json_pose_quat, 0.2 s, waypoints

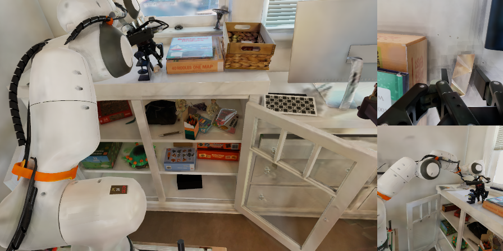R 752 24 407, 0 -29 -96, -7 95 -29, 39. Camera -186 -253 853, 76 12 -64, 10 -99 -7
{"arm": {"position": [0.752, 0.024, 0.407], "rotation": [0.004, 0.037, -0.989, 0.146], "gripper": 0.039}}

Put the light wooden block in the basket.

{"arm": {"position": [0.750, 0.023, 0.405], "rotation": [-0.004, 0.035, -0.990, 0.139]}}
